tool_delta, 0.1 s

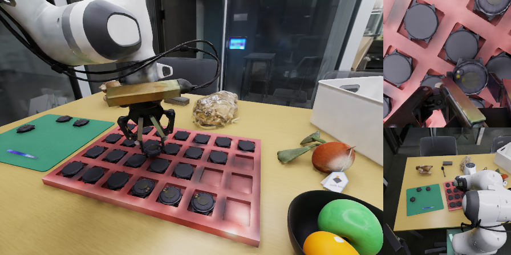R -107 278 418, 8 99 -8, -98 6 -21, 46. Camera 330, -1 47 88, 100 2 0

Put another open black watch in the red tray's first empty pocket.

R534479496501501512460
